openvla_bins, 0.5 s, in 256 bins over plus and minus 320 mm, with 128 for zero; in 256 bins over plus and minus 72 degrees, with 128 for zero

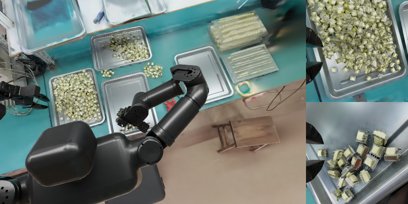R -192 87 1049, -37 5 93, -49 84 -25, 28. L -569 9 946, 26 27 93, 2 96 -29, 26. Camera 1062, 0 -29 -96

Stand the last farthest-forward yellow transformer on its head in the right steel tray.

128 129 130 128 128 128 78 128 128 128 128 128 128 74
